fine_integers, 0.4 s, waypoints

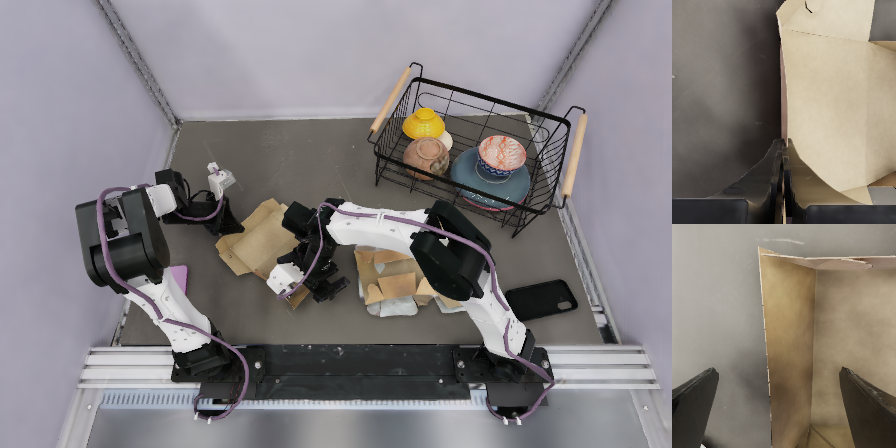R 177 98 30, -41 34 -85, 70 71 -6, 91. L 338 301 37, 34 -70 -63, -63 -66 40, 2. Camera -109 19 850, 48 3 -87, 0 -100 -4
17737,9823,2973,-10085,-23911,-2163,9115,33778,30060,3674,22725,-6798,7644,176

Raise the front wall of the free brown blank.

18530,11826,3373,-9462,-23819,-3482,9164,33702,30105,3672,22726,-6802,7652,0
